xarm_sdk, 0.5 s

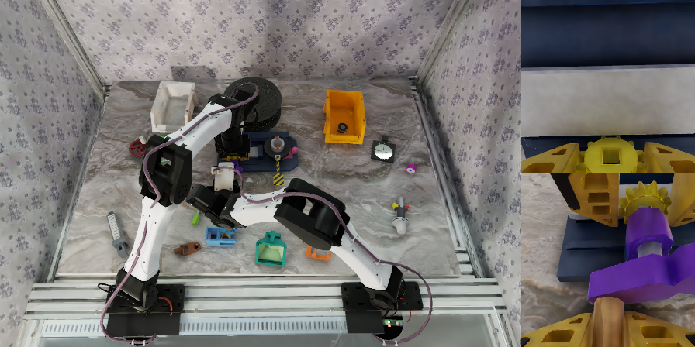R 339 107 21, 86 1 -51, 1 -100 -1, 14. L 413 83 39, 3 0 -100, -1 -100 0, 32. Camera -161 -6 947, 49 1 -87, -1 -100 -1
right.set_servo_cartesian([339.3, 106.8, 21.1, -179.1, -59.2, -0.3])
right.set_gripper_position(130)
left.set_servo_cartesian([412.9, 83.2, 38.9, 180.0, -1.7, -0.3])
left.set_gripper_position(290)

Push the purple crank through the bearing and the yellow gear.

right.set_servo_cartesian([338.9, 108.2, 34.4, -179.0, -57.8, 1.2])
right.set_gripper_position(102)
left.set_servo_cartesian([412.4, 83.5, 38.3, 180.0, -1.6, -0.3])
left.set_gripper_position(263)
